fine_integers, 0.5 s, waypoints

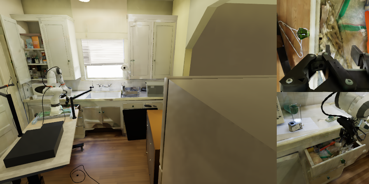R 360 -86 131, 17 28 -94, 96 -26 9, 40. Camera -2189 -565 1070, 90 -33 -30, -35 -94 0
35978,-8578,13105,-23495,-18349,-4699,3984

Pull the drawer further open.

35761,-8703,6235,-23749,-17905,-4735,3973
